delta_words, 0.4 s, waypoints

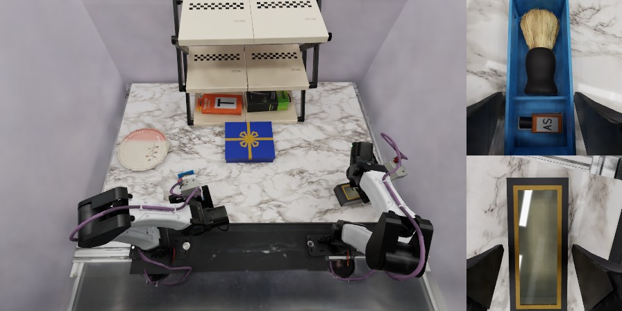R 482 866 376, 69 71 16, 23 0 -97, 79. L -153 905 342, -26 51 82, 95 0 30, 83. Camera 929, 0 86 51, 100 0 0

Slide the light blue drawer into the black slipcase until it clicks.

R left 1 down 17 tipaway 0 open 1 L right 0 tipaway 0 open 1
